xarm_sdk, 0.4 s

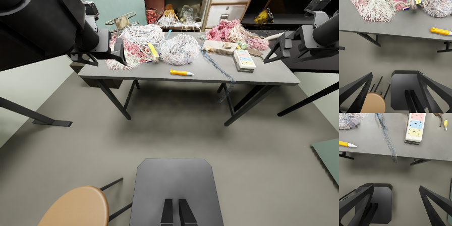R 545 -368 203, 42 1 -91, 1 -100 -1, 99. L 545 234 205, 42 1 -91, 1 -100 -1, 99. Base. Camera 219 27 396, 51 1 -86, -1 -100 -1
right.set_servo_cartesian([545.1, -367.9, 202.7, -179.6, -25.0, 0.2])
right.set_gripper_position(844)
left.set_servo_cartesian([544.8, 234.4, 205.0, -179.7, -25.0, 0.4])
left.set_gripper_position(842)
base.move(0.0, 0.0, 0.0)

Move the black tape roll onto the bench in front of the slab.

right.set_servo_cartesian([545.2, -367.7, 202.5, -179.6, -25.0, 0.2])
right.set_gripper_position(849)
left.set_servo_cartesian([544.9, 234.4, 205.1, -179.7, -25.1, 0.4])
base.move(19.7, 3.3, 0.0)
